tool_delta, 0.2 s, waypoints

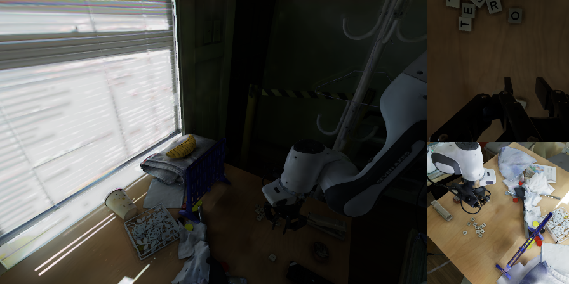R 248 620 441, -1 100 2, 89 2 -45, 34. Camera 697, 2 53 84, 100 -4 0

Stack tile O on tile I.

R530499502498498479501
